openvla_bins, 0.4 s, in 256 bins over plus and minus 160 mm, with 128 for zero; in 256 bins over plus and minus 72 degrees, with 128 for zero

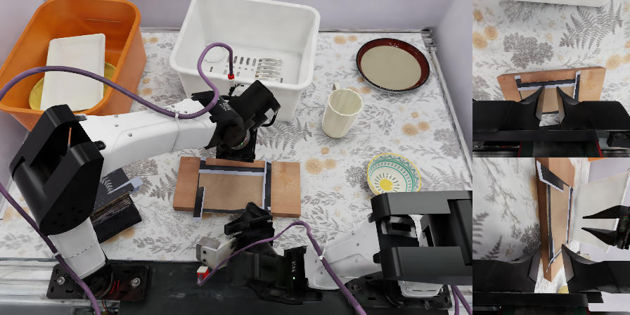R 27 127 772, -43 -46 77, 4 -87 -50, 40. L 4 -7 792, 9 1 100, 99 10 -9, 26. Camera 775, -1 -48 -88

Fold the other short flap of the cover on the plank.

128 128 128 128 128 128 111 130 138 142 127 129 132 72
